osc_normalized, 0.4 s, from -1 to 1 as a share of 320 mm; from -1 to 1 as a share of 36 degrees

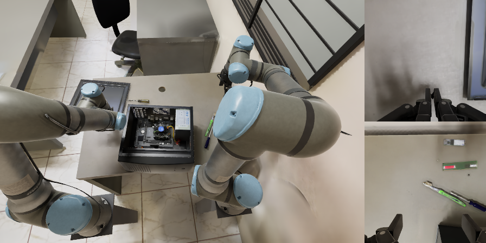R 518 -361 246, 0 0 -100, -100 0 0, 88. L 477 280 56, 1 0 -100, 98 -18 1, 8. Camera -59 -14 980, 48 -12 -87, -13 -99 6

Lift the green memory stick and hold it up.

[0.000, 0.000, 0.000, 0.000, 0.000, 0.000, -1.00, 0.341, 0.098, -0.008, 0.000, 0.000, 0.000, 1.00]
